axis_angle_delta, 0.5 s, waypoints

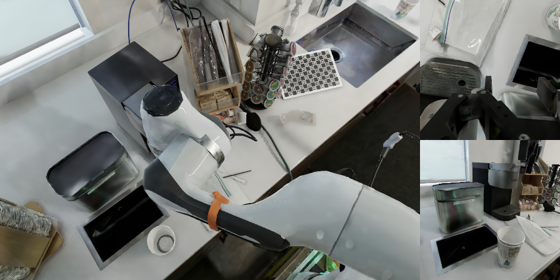R 538 137 303, 7 2 -100, -24 97 0, 53. Camera 262 240 1015, 34 -30 -89, -65 -76 0

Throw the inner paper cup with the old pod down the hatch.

position: -7.5 11.2 -5.0; rotation: -0.18 0.55 0.82 6.4
